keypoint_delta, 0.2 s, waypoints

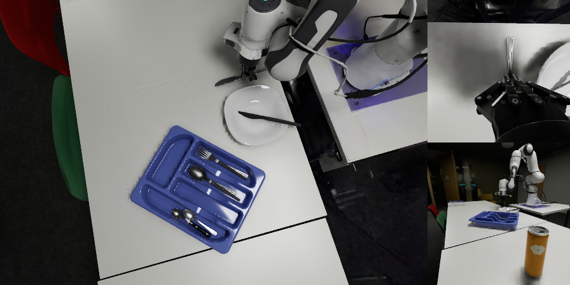R 117 797 432, -1 100 0, 27 0 -96, 10. Camera 817, 1 97 22, 100 -1 0

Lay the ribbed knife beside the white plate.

R499500500500500511505500489
